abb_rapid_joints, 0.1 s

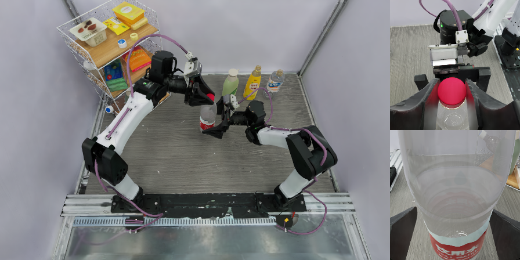R joints 26 95 42 59 -61 6, 286 6 216, 4 100 6, 100 -4 -2, 87. L joints -26 92 94 -24 68 21, 290 -7 371, -11 -98 -14, -99 11 0, 31. Camera -180 43 959, 50 1 -87, 0 -100 -1
T_ROB_R: MoveAbsJ [25.8,95.0,42.4,58.6,-61.2,6.1], vmax, fine, tool0;
T_ROB_R: g_MoveTo 87.5;
T_ROB_L: MoveAbsJ [-26.3,92.3,93.5,-24.0,68.3,21.0], vmax, fine, tool0;
T_ROB_L: g_MoveTo 30.8;

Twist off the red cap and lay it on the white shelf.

T_ROB_R: MoveAbsJ [24.2,92.9,50.7,39.8,-69.2,-1.7], vmax, fine, tool0;
T_ROB_R: g_MoveTo 87.6;
T_ROB_L: MoveAbsJ [-26.3,92.2,93.8,-24.2,68.4,21.1], vmax, fine, tool0;
T_ROB_L: g_MoveTo 0.0;
